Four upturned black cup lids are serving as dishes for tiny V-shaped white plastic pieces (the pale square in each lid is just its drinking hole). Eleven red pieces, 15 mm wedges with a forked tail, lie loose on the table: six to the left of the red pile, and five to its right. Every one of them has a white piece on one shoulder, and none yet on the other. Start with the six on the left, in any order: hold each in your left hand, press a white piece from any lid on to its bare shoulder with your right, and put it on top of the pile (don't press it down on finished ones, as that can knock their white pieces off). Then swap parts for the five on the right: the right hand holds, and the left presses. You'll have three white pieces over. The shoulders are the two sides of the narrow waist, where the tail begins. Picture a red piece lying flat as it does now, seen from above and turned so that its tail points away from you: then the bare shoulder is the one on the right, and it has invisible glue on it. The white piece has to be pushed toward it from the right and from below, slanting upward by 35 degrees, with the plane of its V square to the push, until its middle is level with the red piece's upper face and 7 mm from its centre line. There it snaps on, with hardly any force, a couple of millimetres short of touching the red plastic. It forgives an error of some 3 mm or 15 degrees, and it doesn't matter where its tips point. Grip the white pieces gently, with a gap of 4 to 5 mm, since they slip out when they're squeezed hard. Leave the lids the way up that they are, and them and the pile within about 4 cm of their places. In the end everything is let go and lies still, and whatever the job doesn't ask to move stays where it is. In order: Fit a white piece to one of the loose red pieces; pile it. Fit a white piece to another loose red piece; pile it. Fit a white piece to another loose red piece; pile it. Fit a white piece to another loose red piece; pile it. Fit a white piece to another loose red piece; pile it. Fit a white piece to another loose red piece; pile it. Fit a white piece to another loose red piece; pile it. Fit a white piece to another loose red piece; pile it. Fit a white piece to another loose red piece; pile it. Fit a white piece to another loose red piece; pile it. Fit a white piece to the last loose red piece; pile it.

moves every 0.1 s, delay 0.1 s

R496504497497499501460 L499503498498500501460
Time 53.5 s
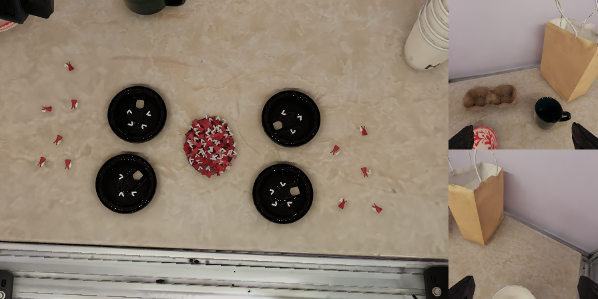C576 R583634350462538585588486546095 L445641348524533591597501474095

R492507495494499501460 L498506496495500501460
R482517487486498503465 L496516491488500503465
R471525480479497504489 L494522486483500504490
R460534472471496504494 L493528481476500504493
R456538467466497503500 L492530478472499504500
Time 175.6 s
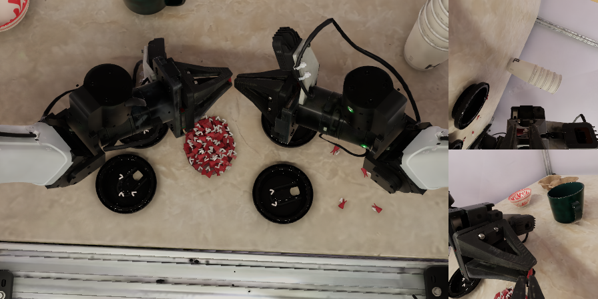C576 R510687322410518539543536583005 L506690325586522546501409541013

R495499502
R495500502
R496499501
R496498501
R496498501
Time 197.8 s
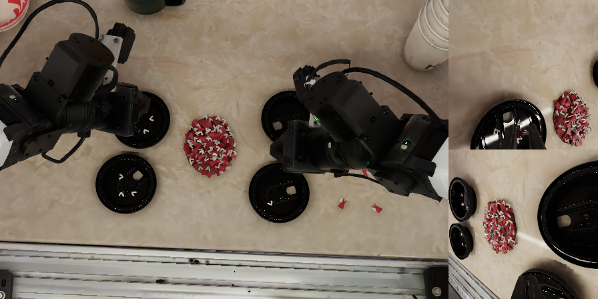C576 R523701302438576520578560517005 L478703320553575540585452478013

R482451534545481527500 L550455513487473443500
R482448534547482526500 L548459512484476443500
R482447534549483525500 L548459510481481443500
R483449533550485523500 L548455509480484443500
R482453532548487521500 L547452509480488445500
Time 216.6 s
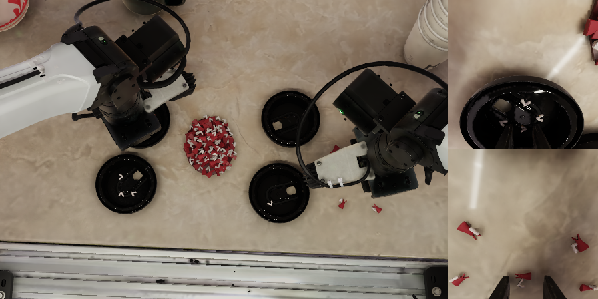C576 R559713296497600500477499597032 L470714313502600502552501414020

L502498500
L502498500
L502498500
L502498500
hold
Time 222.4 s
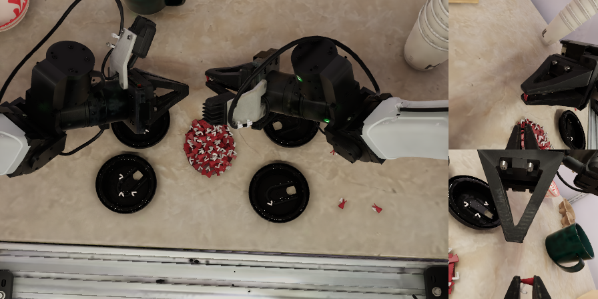C576 R499697327411535529496431572013 L492695323587537534550438440005

R499491501 L502483502504500496500
R500493501 L500488501503500498500
R501495501 L500492501
R501495501 L499497500
R501497501
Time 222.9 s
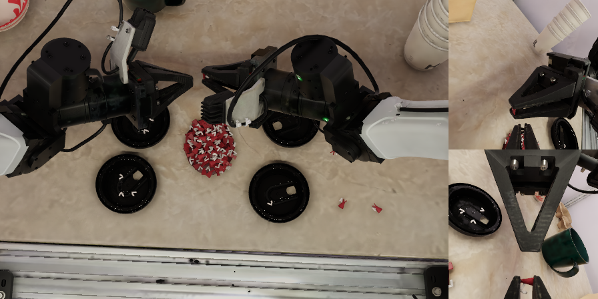C576 R498695327410534529497430571013 L493690324588531535547438437005

L499504499
R501502500 L499504499
R502504500 L499504499
R502503500 L499504499
R501503500 L499504499
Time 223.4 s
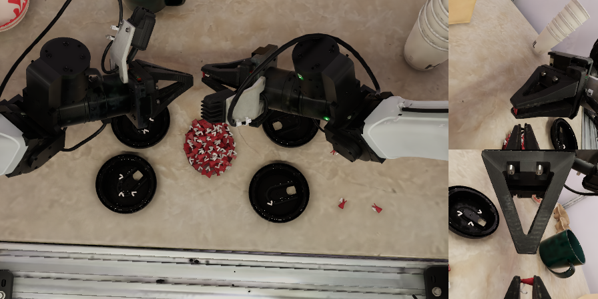C576 R498694327410533529497430571013 L493690324588531535547438437005

R501502500 L499504499
L499503499
L499503500
L499503500
L499502500
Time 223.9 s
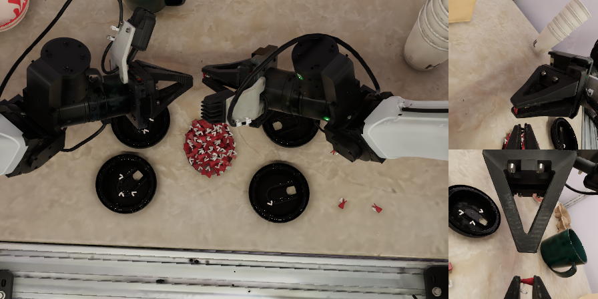C576 R498694327411534529497430572013 L493691324588532535548438438005

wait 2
L501502501
L502503502
L503503502
L503504503
L505504503
L506504504
L506506504
L506508503
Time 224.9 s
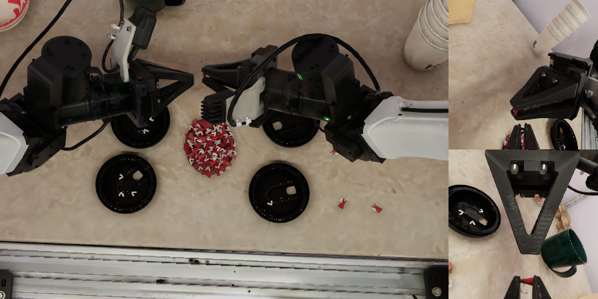C576 R498694327411534529497430571013 L493690325588532535547438437005

L506508502
L507508502
L506506503
L505506503
L504506502
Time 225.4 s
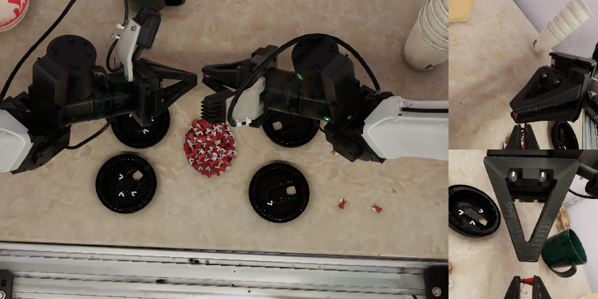C576 R498694327411534529497430571013 L494691325588532534547438437005

L503505502
L503505502
L503505502
L503504502
L502501502
L501498503
L501498502
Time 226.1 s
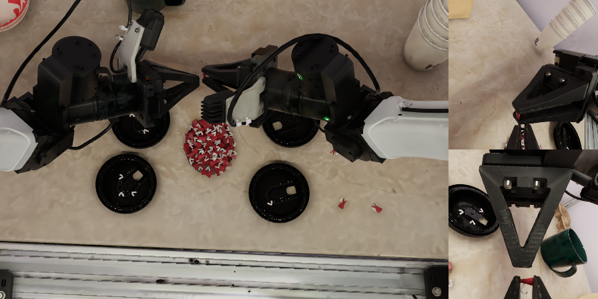C576 R498694327411534529497430571013 L495693325588533534548438437005

hold
hold
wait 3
L501501500
hold
hold
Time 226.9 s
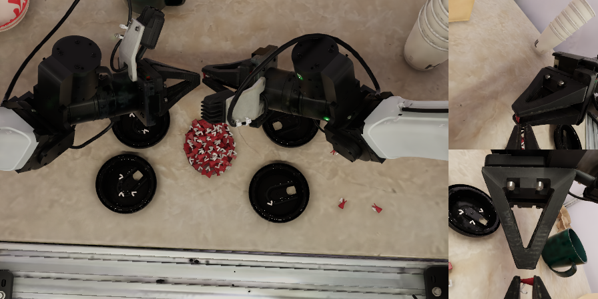C576 R498694327411534529497430571013 L495692325588533535548438437005

L501500500
L502500501
L502500501
hold
L501500500
L501500500
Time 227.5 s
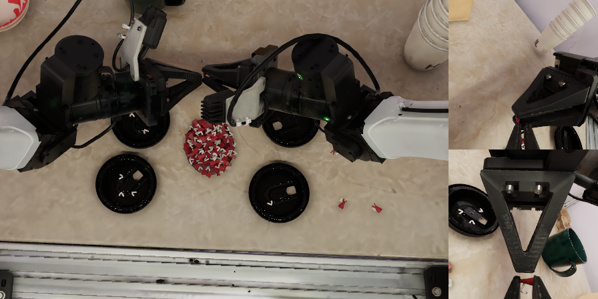C576 R498694327411534530497430571013 L496693326588533535548439437005

L502501501
L503501501
L504501501
L504501500
L504501500
L504501500
L502501500
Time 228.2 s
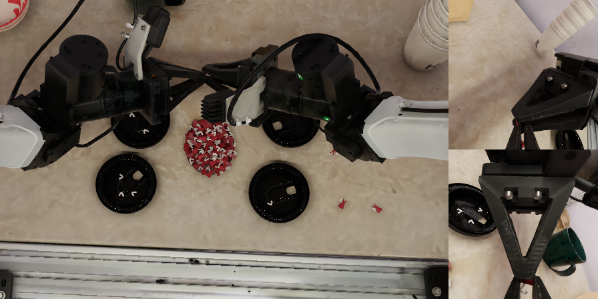C576 R498694327411534530497430571013 L497693326588533535548439437005

hold
hold
hold
L501500500499500500514
L501500500499500500514
L501500499499500500510
